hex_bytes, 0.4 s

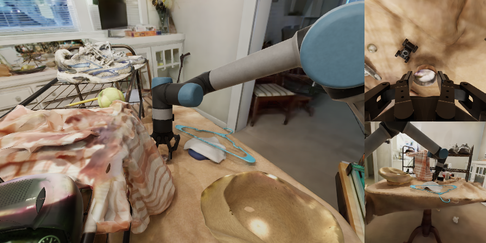R -86 479 523, -3 95 -31, 100 5 6, 41. Camera 523, -1 52 85, 100 2 0

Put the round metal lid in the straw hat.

605A4040D88D80BA5CFD8
